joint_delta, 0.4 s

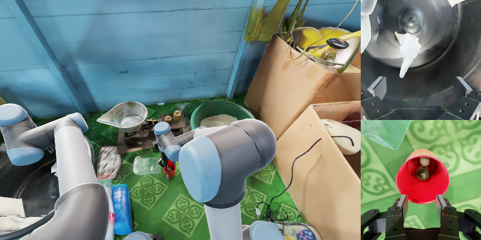R joints -155 -63 114 -130 -91 -7, 393 101 127, -16 -10 -98, 53 -85 0, 37. L joints -147 -88 100 -119 -79 -141, 376 678 362, 15 31 -94, 5 94 33, 85. Camera -43 71 1008, 66 -4 -75, -4 -100 1

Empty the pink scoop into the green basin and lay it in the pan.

R465483490518467483501 L500500500500500500501
